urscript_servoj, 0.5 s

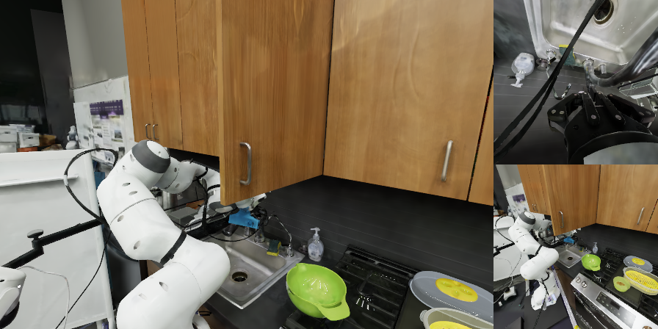R joints -62 -48 109 -120 110 160 -65, 491 490 227, 58 43 -70, -58 81 2, 14. Camera -97 -447 722, 48 85 -20, 87 -49 0
servoj([-1.0819, -0.8324, 1.9062, -2.0892, 1.9186, 2.7997, -1.1318])
rq_move(214)

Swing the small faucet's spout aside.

servoj([-1.1452, -0.8920, 1.8903, -2.1151, 2.0705, 2.7620, -1.2592])
rq_move(215)
